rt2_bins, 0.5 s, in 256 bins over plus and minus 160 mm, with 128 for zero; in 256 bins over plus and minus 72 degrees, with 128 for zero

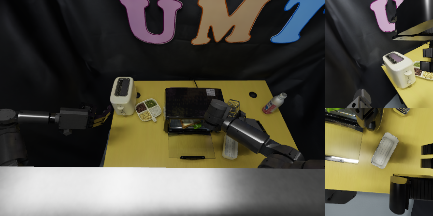R 375 -400 204, 7 16 -98, 42 89 18, 121, tips -60 -30 152, -101 -167 146, -76 -187 143, -6 -90 64. L 462 381 305, 84 33 -44, 33 -94 -7, 128, tips -62 48 147, -95 191 126, -74 219 119, -11 105 32. Base. Camera 61 0 957, 53 1 -85, 1 -100 0

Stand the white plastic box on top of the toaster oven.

0 123 124 105 128 129 130 7 128 128 128 128 128 128 128 127 128 128 128 128 128 128 128 128 128 128 2 128 128 128 128 128 128 128 128 128 128 128 128 128 128 128
